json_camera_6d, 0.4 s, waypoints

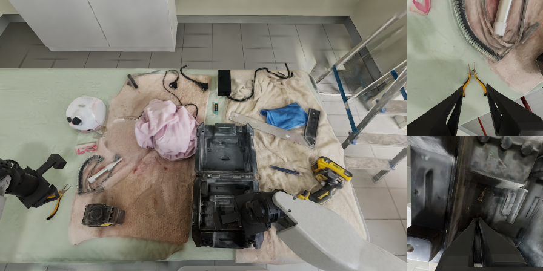R 112 251 615, -19 48 86, -22 -87 44, 7. L -474 177 618, -1 45 89, 80 53 -27, 46. Camera 678, 1 -46 -89
{"right": {"position": [0.112, 0.251, 0.615], "rotation": [-0.957, 0.108, -0.268, -0.222, -0.870, 0.440], "gripper": 0.007}, "left": {"position": [-0.474, 0.177, 0.618], "rotation": [0.597, -0.714, 0.365, 0.802, 0.535, -0.266], "gripper": 0.046}}

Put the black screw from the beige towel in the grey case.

{"right": {"position": [0.112, 0.251, 0.615], "rotation": [-0.957, 0.108, -0.268, -0.221, -0.871, 0.439], "gripper": 0.001}, "left": {"position": [-0.481, 0.179, 0.626], "rotation": [0.583, -0.721, 0.374, 0.812, 0.525, -0.254], "gripper": 0.046}}
